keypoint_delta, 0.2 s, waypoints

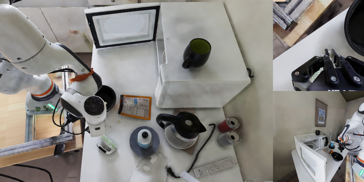R -211 894 268, -19 98 11, 54 1 84, 13. Camera 960, 0 89 46, 100 0 0

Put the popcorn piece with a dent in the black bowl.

R511477562483495495500502492
